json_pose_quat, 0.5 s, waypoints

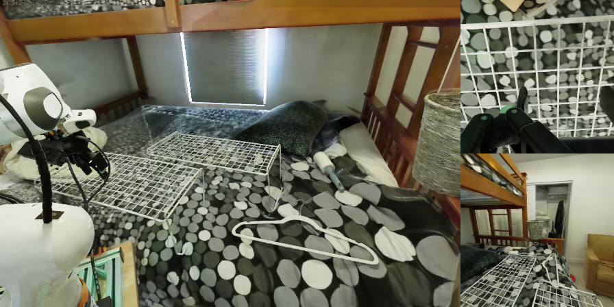R 68 365 240, 16 14 -98, -69 73 -1, 71. Camera 238 -361 626, 33 81 -49, 91 -40 -5
{"arm": {"position": [0.068, 0.365, 0.240], "rotation": [0.101, -0.368, 0.924, 0.037], "gripper": 0.071}}

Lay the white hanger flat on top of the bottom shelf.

{"arm": {"position": [0.232, 0.280, 0.272], "rotation": [0.072, -0.148, 0.986, 0.027]}}
